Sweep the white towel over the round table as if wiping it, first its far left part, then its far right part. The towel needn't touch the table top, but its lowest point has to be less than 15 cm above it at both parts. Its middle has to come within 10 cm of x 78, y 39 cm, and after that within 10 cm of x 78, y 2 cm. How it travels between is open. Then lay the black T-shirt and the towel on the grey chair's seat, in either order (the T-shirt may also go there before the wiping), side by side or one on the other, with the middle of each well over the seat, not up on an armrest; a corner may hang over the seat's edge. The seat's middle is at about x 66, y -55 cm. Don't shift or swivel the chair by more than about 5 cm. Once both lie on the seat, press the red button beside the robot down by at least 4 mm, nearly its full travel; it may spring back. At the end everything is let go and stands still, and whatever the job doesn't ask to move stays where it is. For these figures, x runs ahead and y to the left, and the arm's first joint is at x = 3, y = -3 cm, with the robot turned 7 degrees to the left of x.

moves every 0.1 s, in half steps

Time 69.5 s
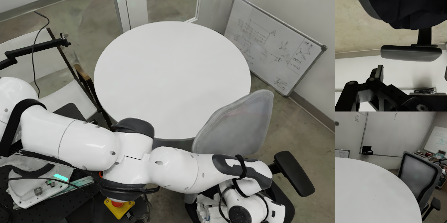C557 R610736300564570530458500591085e474635305

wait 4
R482478496495502507500
R466458491493502513500
R435422485490500524500
R406390477487500534500
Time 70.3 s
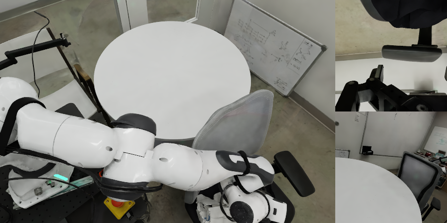C557 R609731299563573527459502591085e476624304

R372366468484500542500
R332368469482502552500
R279404484484502563500
R231452496487502573500
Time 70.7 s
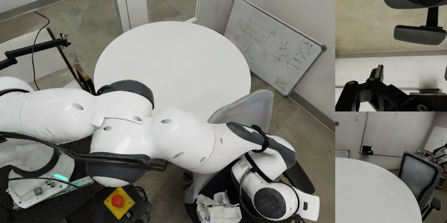C557 R609697294558579519459508591085e476592306

R200478498487504577460
R194480495488506575460
R204462497485502569460
R235426500482496559460
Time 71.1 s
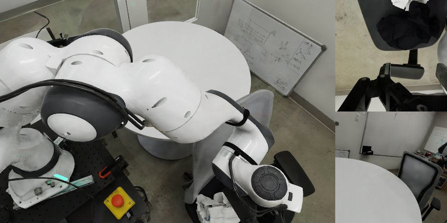C557 R577691292530595510457504590060e466566316

R273388512482490551460
R298366521482488543460
R306366526485490540460
R309372529486490537461
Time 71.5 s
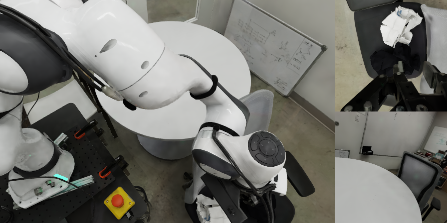C557 R551674293508600499450505587026e450547323

R312378530487490534470
R315380530488490533478
R316382530488490533487
R317384527487488534500
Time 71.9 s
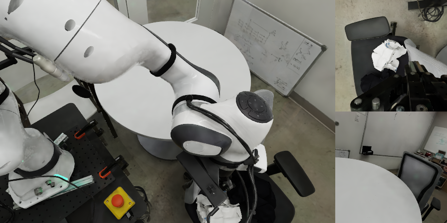C557 R527658296490599488444505583000e430535320

R311400519484488538500
R306418515483486541500
R302456503488498529500
R303488496494508514500
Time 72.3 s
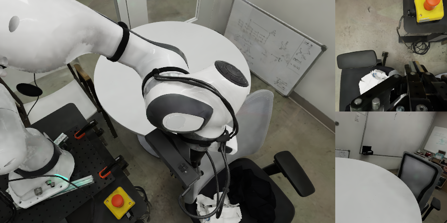C557 R504647297474594478439502579000e414529312

R309528486497518504500
R313554480502522499500
R338568480503522496500
R366574483503520494500
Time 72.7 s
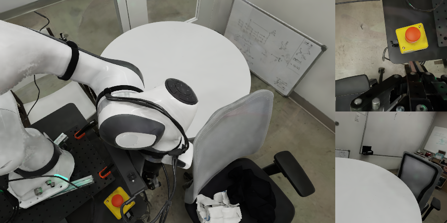C557 R476655292468592477447503585000e396529302

R404564490504514491500
R430552492503512494500
R460530497503508494500
R481514499504506495500
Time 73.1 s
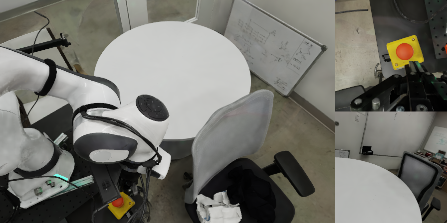C557 R465662291469592478451504587000e390529299

R495504498504504495500
R501500497503504496500
hold
hold
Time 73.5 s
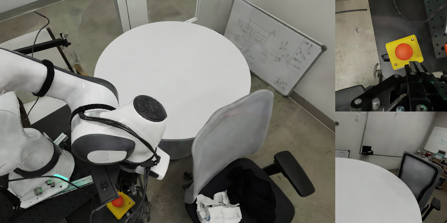C557 R465662291469593479452504588000e389530299

hold
hold
hold
hold
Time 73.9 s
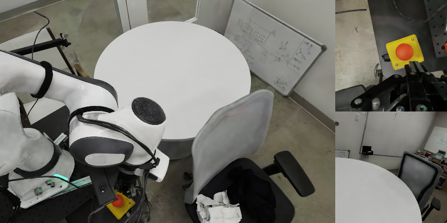C557 R465663291470593480454504589000e388530298

hold
hold
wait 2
R486520487
R471538475
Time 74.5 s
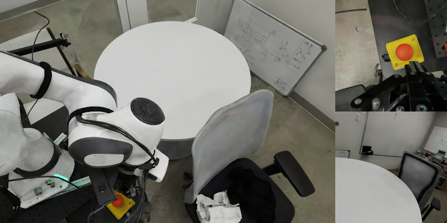C557 R464663290470593480453504588000e388530298

R461552469
R457560466
R467556472
R477554478
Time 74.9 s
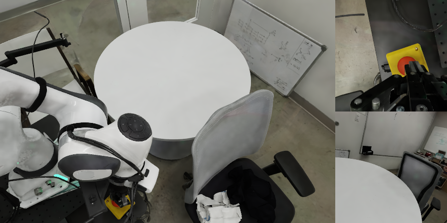C557 R459671286471594481454504589000e388530298

R487544484
R493538488
R498532488
R498526488
